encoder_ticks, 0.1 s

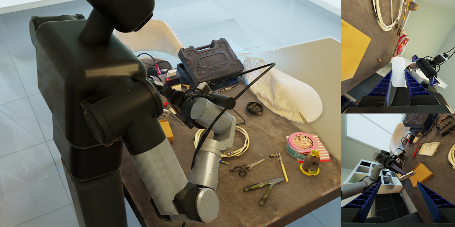R joints -19 -35 23 -126 -83 63 -69, 265 55 247, 9 92 -38, 40 -39 -83, 103. L joints 1 36 3 -95 109 84 73, 261 133 164, 11 -95 -30, 37 -24 90, 37. Camera -250 -803 1019, 40 66 -63, 86 -52 0
1832,1649,2307,619,1109,2761,1261,103,2058,2457,2082,971,3293,3004,2875,37

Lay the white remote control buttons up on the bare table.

1830,1648,2336,588,1184,2759,1287,103,2036,2448,2071,1024,3341,3031,2817,0
